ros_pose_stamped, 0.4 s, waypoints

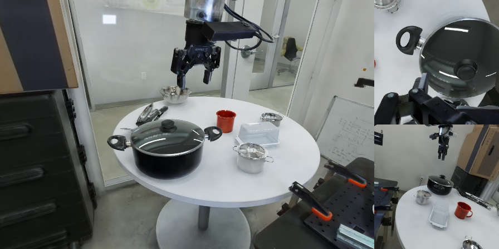R 482 229 291, 13 0 -99, -6 100 0, 81. Camera 39 552 446, 74 -50 -45, -56 -83 2
pose: {position: {x: 0.4819, y: 0.2286, z: 0.2909}, orientation: {x: -0.029, y: 0.997, z: 0.000, w: 0.066}}
gripper: {position: 0.0814}

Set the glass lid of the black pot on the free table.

pose: {position: {x: 0.5136, y: 0.2673, z: 0.2625}, orientation: {x: -0.025, y: 0.997, z: 0.002, w: 0.071}}
